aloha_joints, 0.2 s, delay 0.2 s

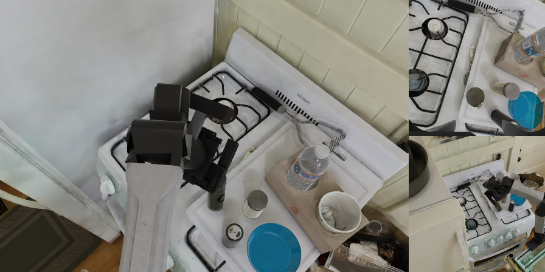R joints 31 101 112 -80 25 22, 325 130 229, 49 -20 -85, 3 -97 24, 74. Camera 148 9 815, 38 27 -88, 58 -82 1
[0.546, 1.771, 1.949, -1.397, 0.439, 0.376, 1.00]

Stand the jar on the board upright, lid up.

[0.561, 1.801, 1.916, -1.415, 0.448, 0.394, 1.00]
